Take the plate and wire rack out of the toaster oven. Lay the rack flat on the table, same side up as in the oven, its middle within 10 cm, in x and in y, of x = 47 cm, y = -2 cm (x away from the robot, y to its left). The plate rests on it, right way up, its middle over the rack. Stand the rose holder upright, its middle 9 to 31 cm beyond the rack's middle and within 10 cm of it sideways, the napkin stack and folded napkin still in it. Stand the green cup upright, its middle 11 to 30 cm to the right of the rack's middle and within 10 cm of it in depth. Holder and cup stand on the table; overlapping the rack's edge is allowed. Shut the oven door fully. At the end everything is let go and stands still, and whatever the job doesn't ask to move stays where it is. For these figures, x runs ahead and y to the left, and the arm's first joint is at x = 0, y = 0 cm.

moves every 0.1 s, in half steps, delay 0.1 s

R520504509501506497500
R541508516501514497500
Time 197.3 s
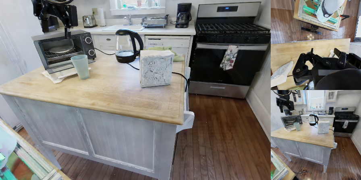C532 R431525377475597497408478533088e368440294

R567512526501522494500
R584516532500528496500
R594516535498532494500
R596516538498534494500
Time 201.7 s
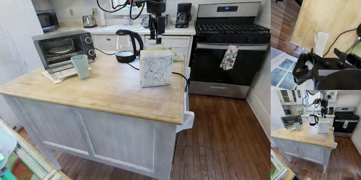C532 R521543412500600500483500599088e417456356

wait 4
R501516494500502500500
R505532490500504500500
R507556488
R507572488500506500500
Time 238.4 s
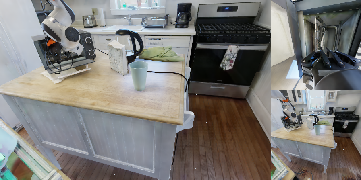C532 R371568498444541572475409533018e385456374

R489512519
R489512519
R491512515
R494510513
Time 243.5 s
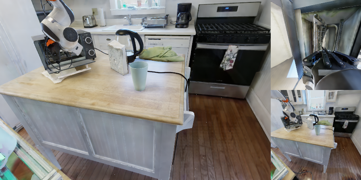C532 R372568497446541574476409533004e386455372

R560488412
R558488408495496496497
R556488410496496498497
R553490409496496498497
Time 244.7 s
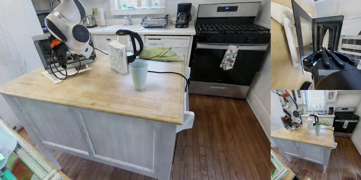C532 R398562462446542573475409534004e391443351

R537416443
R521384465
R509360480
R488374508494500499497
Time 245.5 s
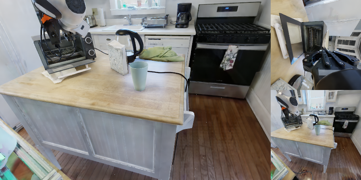C532 R396534460444540573475408531004e384436332

R458514591491504496497
R462518600492506498497
R465520605492506498497
R465520608492506498497
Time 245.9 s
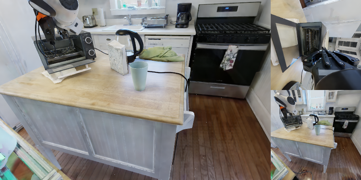C532 R387533469444541572474409532004e383437336

R466520607493506497497
R481518588494508499497
R485520581494508499497
R490520573494508499497
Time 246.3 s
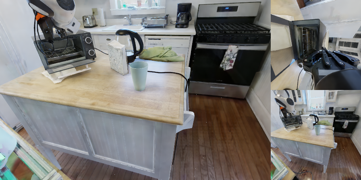C532 R380534479444542571474409532004e383439343

R491520568494508499497
R490518563493506497497
R496518553493506497497
R501522547494506499497
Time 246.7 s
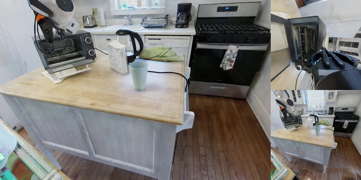C532 R377535484444542571474409532004e383440347

R507526541494508499497
R509530537494508499497
R508532535493506497497
R505532535495506496497
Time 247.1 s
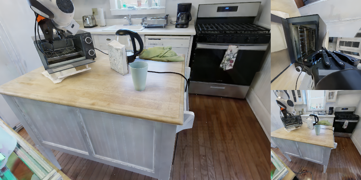C532 R376537486444542571475409533004e383441350

R505532535497506495497
R506528532497506495497
R508522531497504495497
R509518530497504495497
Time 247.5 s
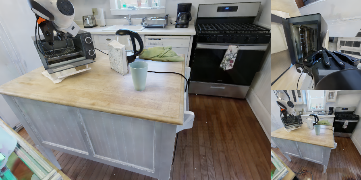C532 R376540486444542571475409534004e384442351

R511514529498504494497
R510514527498504494497
R510514527497504495497
R507514522
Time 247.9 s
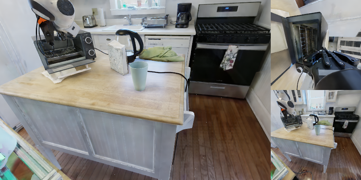C532 R376540488445543572474410535004e384442352

R504512517
R504508510
R502506503
R501506497
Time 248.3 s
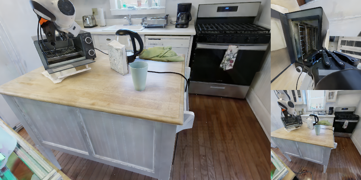C532 R377541491446544572474410535004e384443354

R501504494
R501502494
R501502494
R501502494
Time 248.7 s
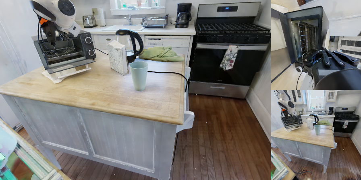C532 R377541491446544572474410535004e384443355

R501502494
R501502494
R501502494
R501502494
R500502496
R500502496
R498502494
R500502496
R498502494
R500500496
R500500496
R500500496500500500525
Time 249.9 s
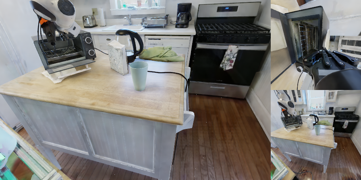C532 R377541491446544572474410536004e384443355

R500500496500500500525
R500500496500500500523
R498492501503500501514
R498488504503500501506
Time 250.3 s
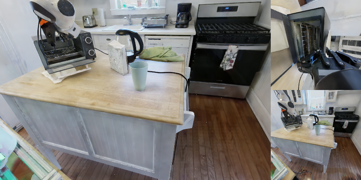C532 R377543489446545571474411537028e384443355

R499488506
R500490504
R499494503
R499496503
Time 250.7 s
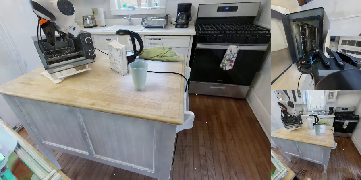C532 R377542490446545572474411536028e384443354

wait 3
R510498489
R520494475
R532492458
R542488443
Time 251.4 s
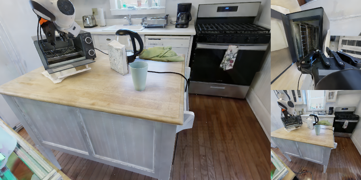C532 R379542488447545572474411537028e384443353

R544500432
R545512426499496498500
R529540441
R513564461
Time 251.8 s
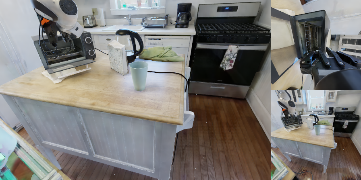C532 R386543480448546572475411538028e385441350

R498582482
R493592497
R495598508
R497602514
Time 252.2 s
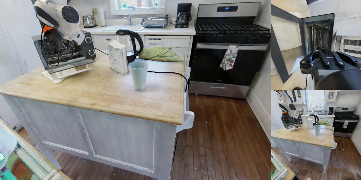C532 R385554477447547570473412539028e386443353

R495598525
R490594537
R481580552
R471566562
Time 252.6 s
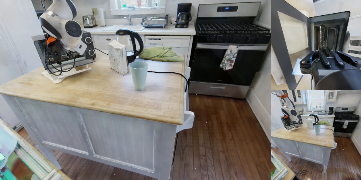C532 R384567478447547570474412539028e388448361

R475544554
R475534554
R481530552
R487526546
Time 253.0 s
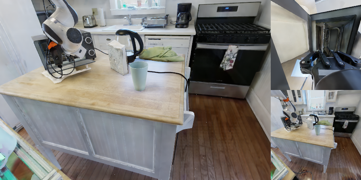C532 R379572484445545570474411538028e389452368

R488526544
R490524540
R490522537501502494500
R493520530
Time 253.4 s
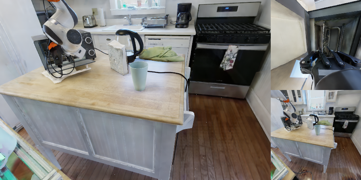C532 R376573488445545570474411537028e388454371

R494518528
R494516528
R494516528
R492518529
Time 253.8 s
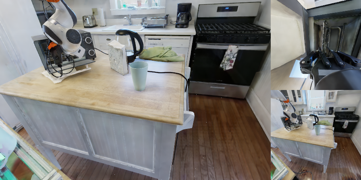C532 R375573490445545570473411537028e388455372

R495518525
R499518520
R504518517
R504516514
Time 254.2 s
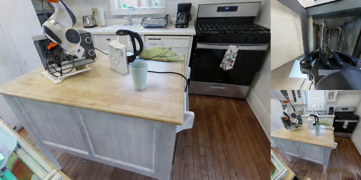C532 R374573492445545570473411537028e387456373

R503514512
R500510507
R500506504
hold
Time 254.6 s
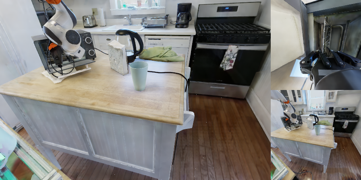C532 R374575493446546571473411538028e387457374

hold
hold
hold
hold
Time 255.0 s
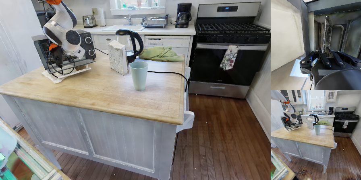C532 R374576493446546571473411537028e387458374

hold
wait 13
R501498497501500502472
R501498497501500502472
R498498497501500502474
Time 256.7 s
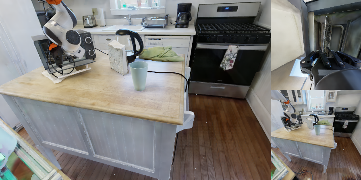C532 R374575493447546571473411537017e387457374

R498498497500500500483
R498506497500500500488
R498508497500500500488
R498508497500500500488
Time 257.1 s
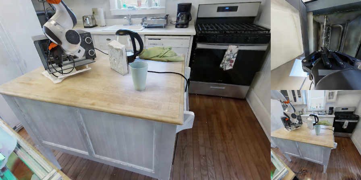C532 R374574494447545572473411536012e387457374

R498506497
R498506497
R499506498
R499506498
R499506498
R499506498
R499506498
R499506498
R499504498
R499504498
R499504498
R499504498
R511504481
R525504465
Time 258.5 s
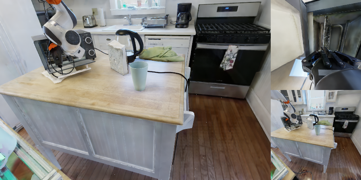C532 R374575493447545572474411536012e388457374

R541504445
R555504429
R563504417
R567504412
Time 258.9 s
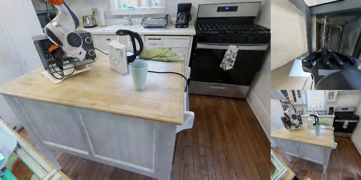C532 R379575487446543572475410535012e390455371

R568502409
R565502409499498498490
R559496415506498506490
R555490422514498510490
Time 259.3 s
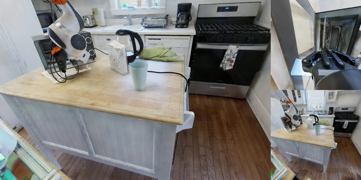C532 R388575475446542573475409534011e393452367

R550484433519500514490
R545480440521500515490
R546478442522500517491
R544468450525498517491
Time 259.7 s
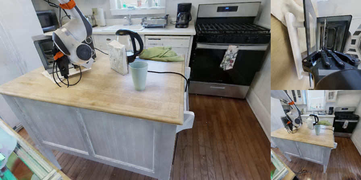C532 R394574465443530577483405524008e398452364

R550458452525498517492
R555452448524498518493
R560454442518498513494
R563458439513498509495
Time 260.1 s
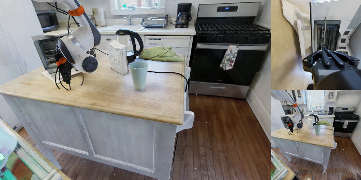C532 R400571456441516579491401514004e404453362

R564464437508498505500
R566462439507498503500
R568464443506498501500
R572466445
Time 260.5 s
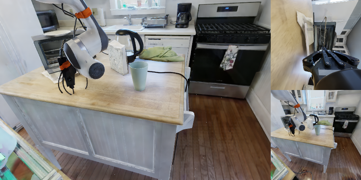C532 R409571445441515579492401513004e408453359

R574470445
R575474447503498501496
R578478448
R579482449
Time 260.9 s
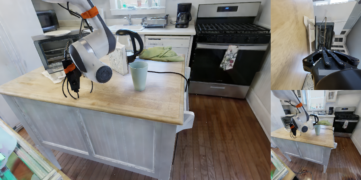C532 R419571435442516580491401513004e412453356

R583484452503496501496
R586488452
R586490452502494499496
R587492451
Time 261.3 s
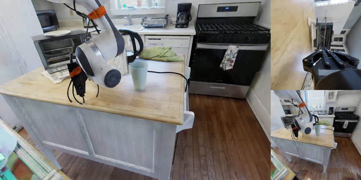C532 R429571426442517580491401514004e417454353

R587492451500494500496
R587492451
R588494448
R588494448500494500496
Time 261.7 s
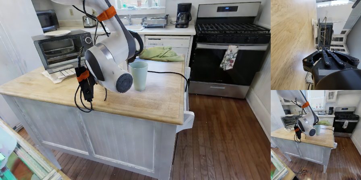C532 R439573417442518579490402515004e422457352

R587498447499494498496
R587500447496494498496
R576514456491494494496
R562524467488494493496
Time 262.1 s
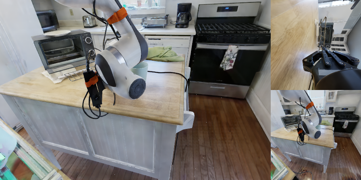C532 R450576408442521579488402517004e427460351

R548524482488494493496
R533528493487494491496
R528528499486494490496
R524526504486496490496
